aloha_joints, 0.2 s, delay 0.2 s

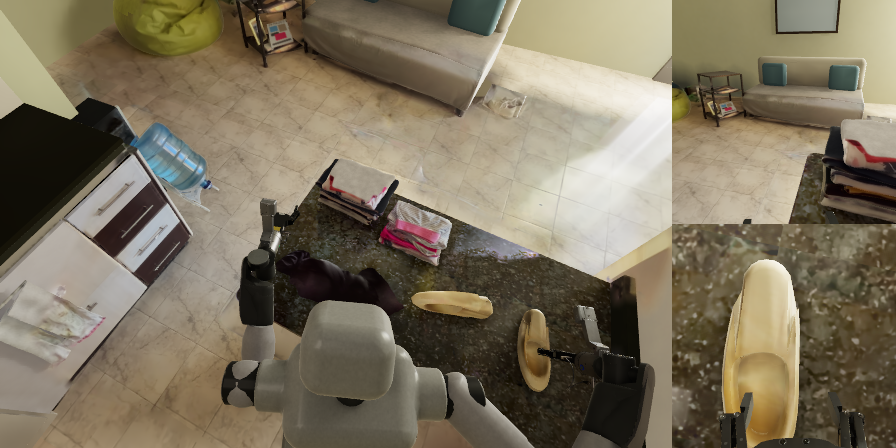R joints -80 46 84 -103 36 62 52, 167 -623 77, 33 -6 -94, -15 -99 0, 70. L joints -10 8 -2 -116 -7 50 -6, 574 234 174, 96 -10 -26, -10 -99 1, 70. Camera -97 38 1135, 54 1 -84, 6 -100 2
[-0.173, 0.132, -0.032, -2.018, -0.131, 0.873, -0.110, 1.00, -1.402, 0.807, 1.465, -1.797, 0.622, 1.083, 0.900, 1.00]

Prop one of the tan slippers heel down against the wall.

[-0.173, 0.132, -0.032, -2.018, -0.131, 0.873, -0.110, 1.00, -1.383, 0.809, 1.443, -1.793, 0.624, 1.075, 0.884, 0.60]
